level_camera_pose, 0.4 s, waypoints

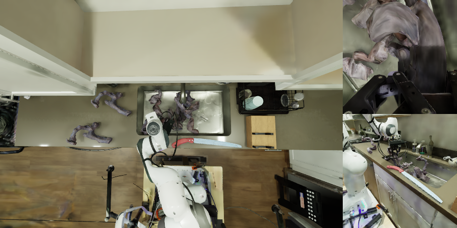R -169 1100 34, -10 99 10, -38 6 -92, 46. Camera 1150, -6 99 10, 100 6 0
R458775259490599510462506408046

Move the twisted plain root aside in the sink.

R458775258490599510462506408005
